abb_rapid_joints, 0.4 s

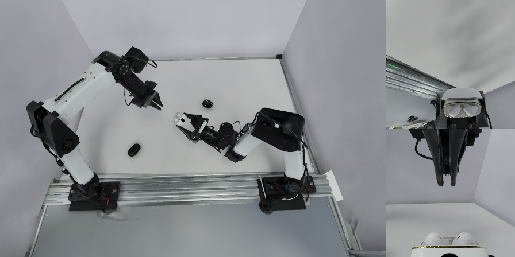R joints 63 116 38 87 3 -13, 228 26 184, 50 85 15, 83 -52 20, 54. L joints -35 103 102 -75 30 -91, 266 116 239, -10 -52 -85, 80 -55 24, 12. Camera -197 -12 876, 49 0 -87, -3 -100 -2
T_ROB_R: MoveAbsJ [62.9,116.1,37.8,87.2,2.9,-12.6], vmax, fine, tool0;
T_ROB_R: g_MoveTo 54.3;
T_ROB_L: MoveAbsJ [-34.6,102.7,102.4,-74.6,29.5,-91.1], vmax, fine, tool0;
T_ROB_L: g_MoveTo 11.9;

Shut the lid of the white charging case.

T_ROB_R: MoveAbsJ [63.1,115.8,37.5,86.2,3.4,-13.3], vmax, fine, tool0;
T_ROB_R: g_MoveTo 43.6;
T_ROB_L: MoveAbsJ [-29.9,109.7,97.5,-71.7,49.4,-80.7], vmax, fine, tool0;
T_ROB_L: g_MoveTo 10.8;
